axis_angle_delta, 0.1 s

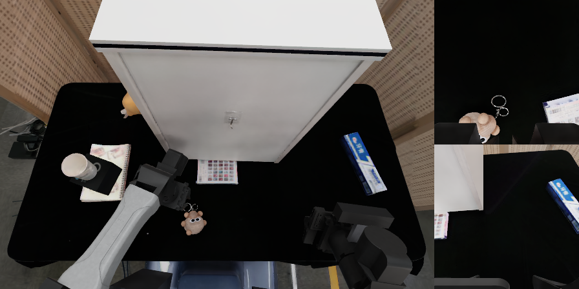R 331 -249 213, 73 1 -69, 1 -100 0, 73. L 349 118 89, 1 1 -100, 99 -17 1, 18. Camera 277 16 800, 37 5 -93, 14 -99 1

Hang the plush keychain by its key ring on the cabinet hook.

right rotation: 0.08 1.00 0.05 0.1
left position: 0.2 0.1 -2.1; rotation: 0.02 0.77 0.63 3.8; gripper: 1.8
